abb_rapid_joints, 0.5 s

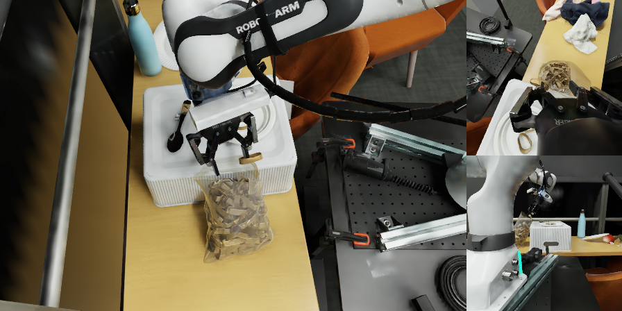R joints 3 31 -11 -95 33 102 40, 594 46 220, -26 49 -83, 88 47 0, 68. Camera 568 359 879, 3 -45 -89, -100 -6 -1
MoveAbsJ [2.9,31.1,-11.4,-95.2,32.8,102.4,39.8], vmax, fine, tool0;
g_MoveTo 67.9;

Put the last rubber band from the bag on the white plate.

MoveAbsJ [3.0,32.8,-11.3,-93.5,33.1,102.3,39.8], vmax, fine, tool0;
g_MoveTo 68.0;
